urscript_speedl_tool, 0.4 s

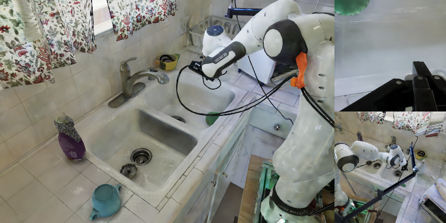R 215 679 1091, 7 91 41, -81 -19 55, 0. Camera 761, 0 64 77, 100 0 0

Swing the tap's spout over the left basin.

speedl(in_tool([0.137, 0.217, -0.103, -0.21, 0.43, 0.07]), a=5)
rq_move(255)
